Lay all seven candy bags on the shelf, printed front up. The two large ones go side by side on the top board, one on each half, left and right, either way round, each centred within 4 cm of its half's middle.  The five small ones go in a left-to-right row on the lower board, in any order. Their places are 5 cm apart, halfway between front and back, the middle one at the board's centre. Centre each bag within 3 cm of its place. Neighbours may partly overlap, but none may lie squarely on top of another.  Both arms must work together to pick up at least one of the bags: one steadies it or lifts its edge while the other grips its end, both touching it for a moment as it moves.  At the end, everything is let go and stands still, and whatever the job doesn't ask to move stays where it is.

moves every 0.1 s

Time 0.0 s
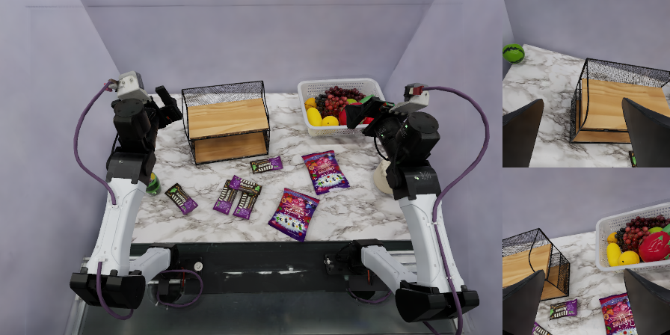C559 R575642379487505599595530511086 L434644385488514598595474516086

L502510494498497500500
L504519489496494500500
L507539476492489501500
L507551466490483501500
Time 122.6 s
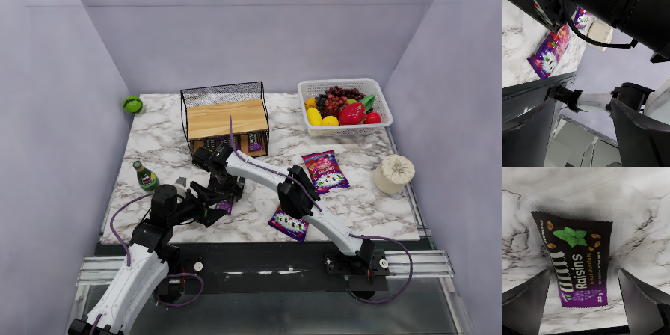C559 R478739357506599516598497481074 L479701334574539555516411542062

R496506500501497503500
R496509500500497502500
R496512500500497502500
R496514500500497502495
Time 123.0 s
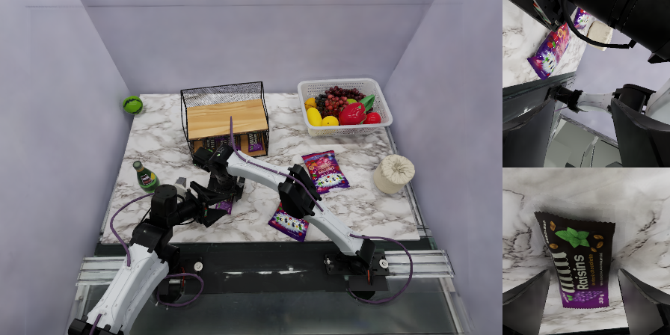C559 R478739357504598517598499481073 L479701334574539555516411542062

R498516499500497501495
R498516499499498501491
R497516499499498501491
R496517500499498501491
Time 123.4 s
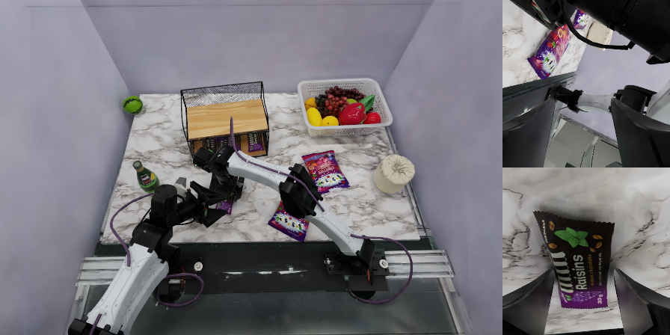C559 R478739357504598517598499482063 L479701334574539555516411542062

R496517500499498501491
R496517500499498501491
R496516500499499501491
R496516499499499501491
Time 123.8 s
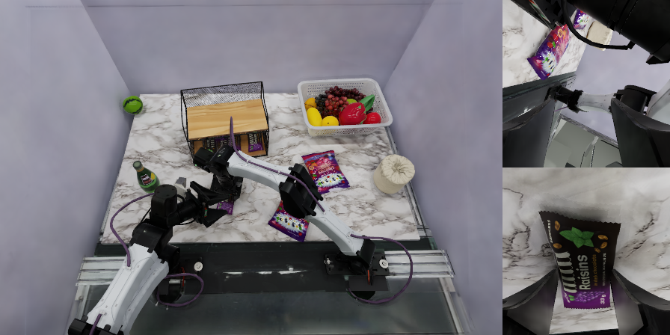C559 R478739357504598517598499483055 L479701334574539555516410542062

R496515500499499501491
R496504500499499501495
R496492500499499501495
R499478498499499501495
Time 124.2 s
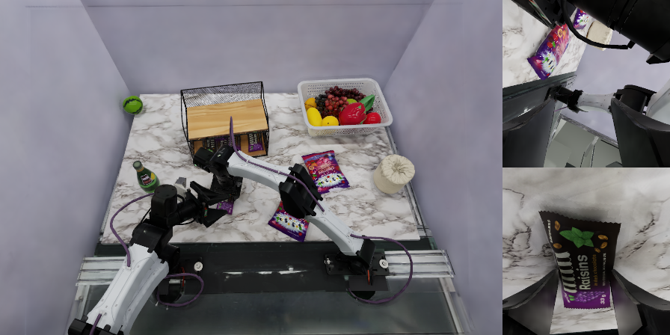C559 R478739357504598518598499483055 L479701334574539555516410542062

R503464496499499501506
R519454491497505501500
R531449487495511502500
R547446491492522504500 L504500504501502500500
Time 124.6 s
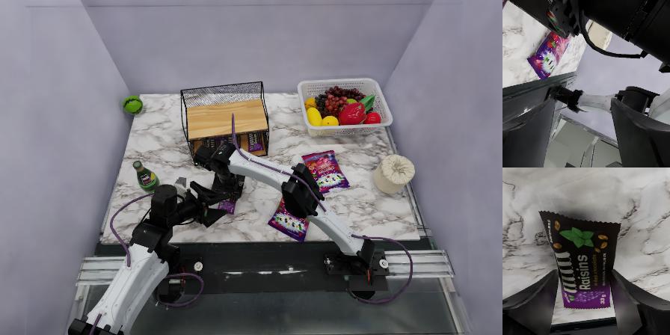C559 R482734355507599515598496479055 L479701334574539555516410542062

R554441497490531508500 L508500508502503500500
R558444509490538511500 L518499516506508500500
R561452513489541512500 L526498523510511500500
R557461509489539512500 L533495528515515499500
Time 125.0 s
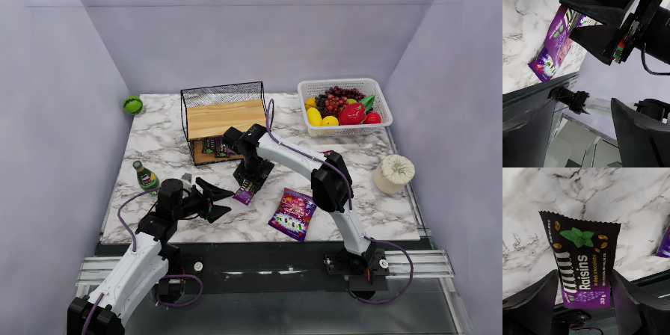C559 R502720358506600505584498446055 L483704339576541551519412543062

R550465505489536513500 L537490531519517497500
R538468503491531513500 L536482529522517495500
R530470502493527513500 L535474527524516494500
R520475500495520511500 L529468522524514493500
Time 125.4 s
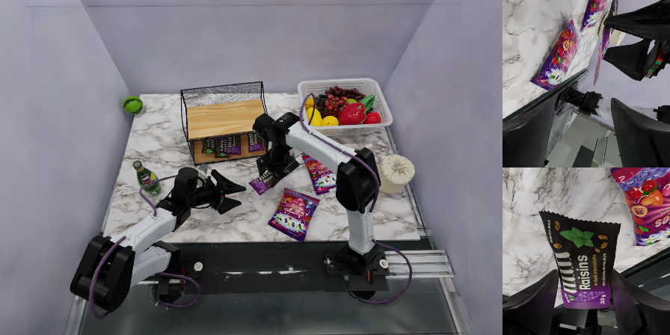C559 R516714361499600497564498423055 L492709346581540543525410536062

R514479498496515510500 L524467518522512493500
R506483497497509508500 L516473511517508495500
R501486495498505507500 L511479505513506496500
R499487495499503506500 L507482501510505497500
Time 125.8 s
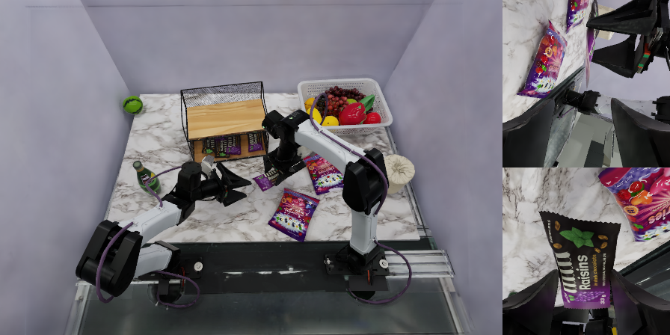C559 R519713362496600495557498418055 L495705350585533542524406525062

R498488495499502506500 L506484501508504498500
R499487495499501505500 L505486500507504498500
R499487496499501506500 L505487501506504498500
R499488496500501505500 L505488501506504498500
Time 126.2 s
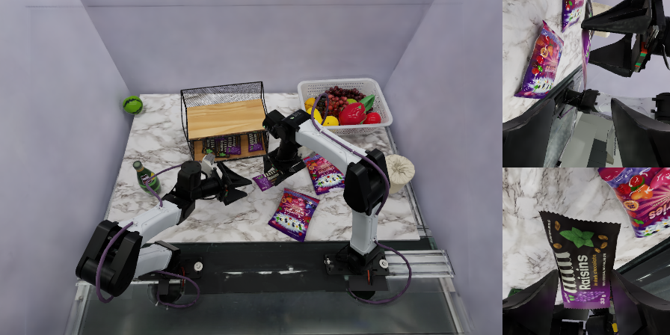C559 R519711361493600495556499417055 L496703350586530542523405520062

R501491497500501503500 L504491500504503499500
R500497498 L502496500
hold
R500504500 L500503500
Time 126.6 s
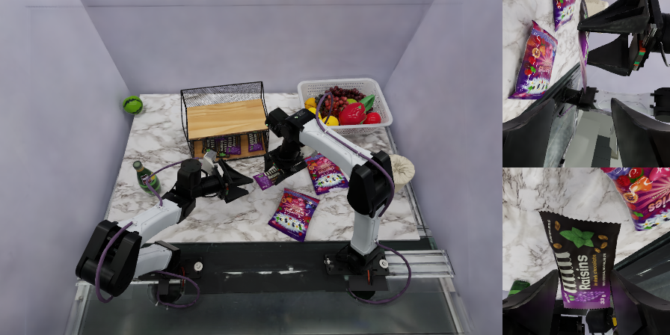C559 R519708361490599495555501417055 L497701350587527541523404516062

R501503500 L499503500
R501503500 L499503500
R501503500 L499502500
R501503500 L499502500
R501503500 L499502500
R501503500 L499502500
R501503500
R501503500
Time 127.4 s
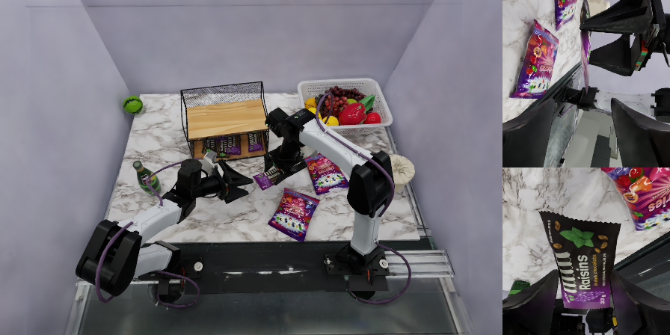C559 R518708361490599495555501417055 L497702350587528540523404517062

R500503500
R500503500
hold
hold
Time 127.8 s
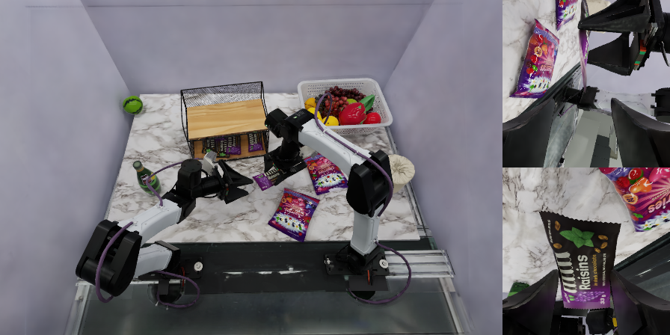C559 R518709361491599494555500417055 L497702350587529540523404517062

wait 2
L508502505
L515505509500498500500
L523506513
L526504517502497500500
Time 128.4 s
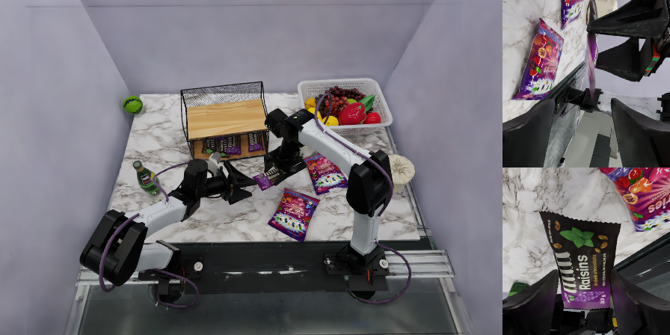C559 R518709361491599494555500417055 L501705351587532538526405520062

L522498518503496499500
L517495518504495498500
L510494513504496498486
L505494509503496498486
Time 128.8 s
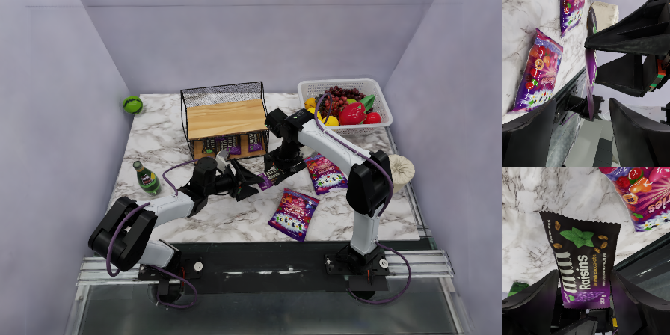C559 R518709361491599494555500417055 L506706354586532540527405519053

L503494507502497498460
L503494506502498498460
L503494505502498498460
L503496504501499498483
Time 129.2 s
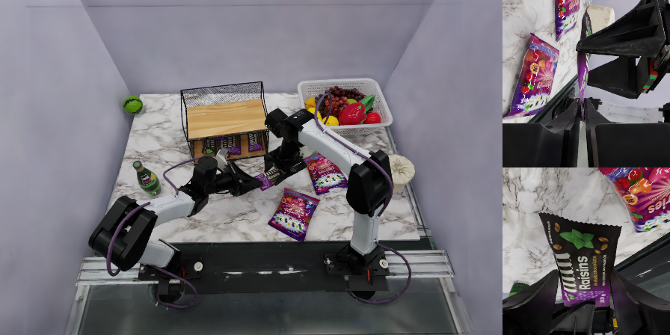C559 R519709361491599495555500417055 L506705355586530542525405517005

L501500503500499499495
L501500502
hold
hold
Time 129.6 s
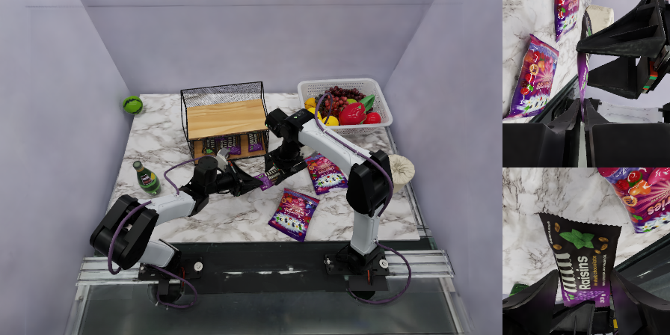C559 R519710361492600495555500416055 L507705355586530542525405517004

R499499499
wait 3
R499498499500500501525
R499498500500500501525 L500500501
R509492506500500500520 L491497494
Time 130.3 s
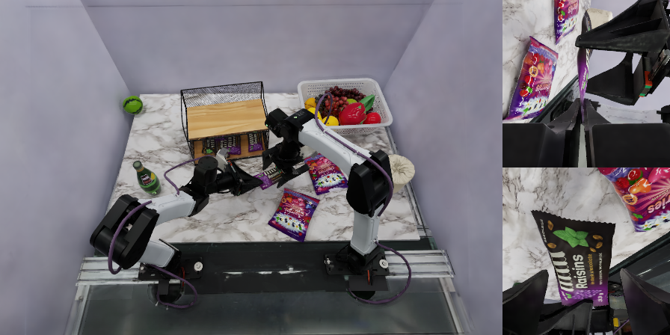C559 R519709361491599494555500416078 L506705356585530543524405518003

R519487512 L482494487
R535478521501496499500 L472496487499494501497
R547471529503492500500 L464502488497487501497
R544479519505479499500 L468517502494476503497
